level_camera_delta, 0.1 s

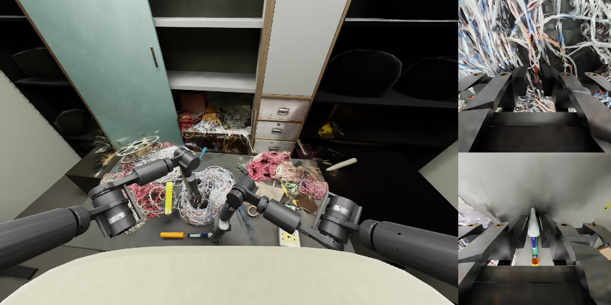R -72 779 272, -27 96 1, -2 1 -100, 17. L -191 784 477, 3 100 1, 67 -1 -74, 19. Base. Camera 800, 0 68 73, 100 0 0

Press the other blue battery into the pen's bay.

R500500500500500500483 L500500500500500500496 B500500500
